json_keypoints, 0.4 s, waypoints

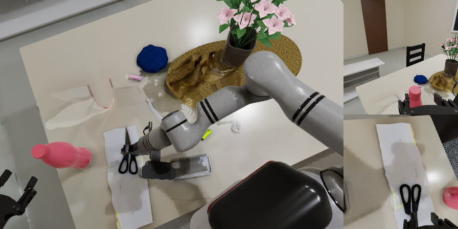R 324 138 73, 19 45 -87, 53 70 47, 39. L 371 353 336, 62 -69 -37, -75 -66 0, 58. Camera 192 62 873, 20 -14 -97, -57 -82 0
{"right": {"points": [301.6, 84.2, 178.1, 308.9, 117.1, 59.2, 339.9, 158.3, 87.0]}, "left": {"points": [296.8, 436.4, 381.0, 341.6, 327.2, 336.3, 399.7, 378.8, 336.1]}}

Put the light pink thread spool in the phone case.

{"right": {"points": [308.0, 83.1, 179.1, 315.0, 118.3, 60.9, 348.6, 156.7, 88.7]}, "left": {"points": [296.8, 436.2, 380.8, 341.5, 327.0, 336.0, 399.9, 378.9, 335.9]}}
